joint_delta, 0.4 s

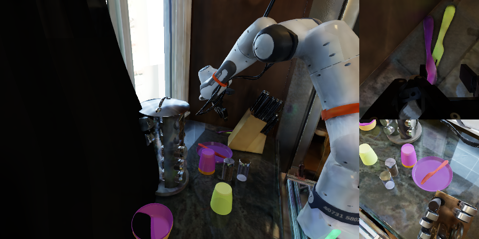R joints -25 33 -18 -98 -21 126 -69, 437 -496 108, -34 -32 -88, -66 75 -1, 48. Camera 255 538 532, 39 -83 -40, -90 -43 1

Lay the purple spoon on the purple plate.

R502525495526489494490501
